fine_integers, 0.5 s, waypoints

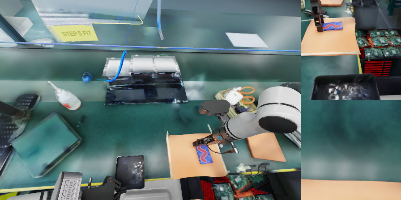R 191 -233 19, -5 0 -100, 7 -100 0, 53. L 55 99 37, 0 -77 -64, -100 0 0, 2. Camera 135 34 529, 49 -8 -87, -5 -100 7
19123,-23338,1861,31360,1108,-813,5309,5467,9881,3737,17042,-16992,7892,242

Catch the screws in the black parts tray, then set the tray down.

19126,-23352,1849,31358,1111,-812,1276,7502,9722,3567,17003,-17007,7925,0
